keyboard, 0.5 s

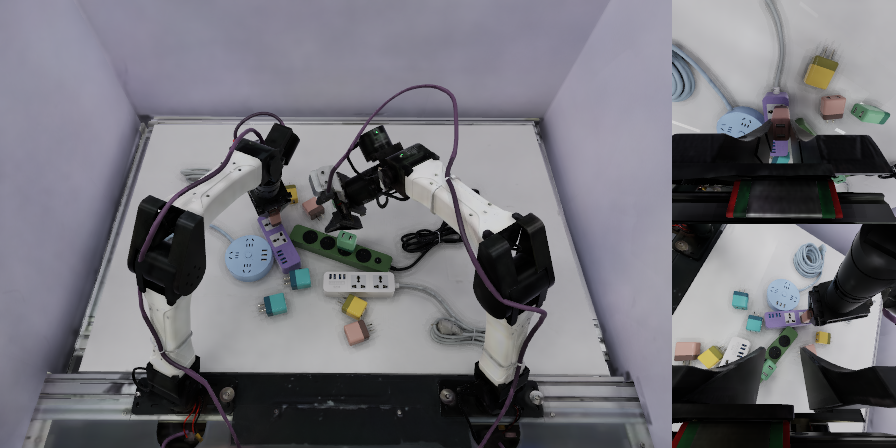R -29 761 490, -83 54 -13, -30 -24 92, 55. L -157 854 565, -19 92 35, 88 0 47, 27. Camera 934, -1 85 52, 100 1 0

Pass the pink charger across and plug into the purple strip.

R> x1 L> a1 f10 s1 x27
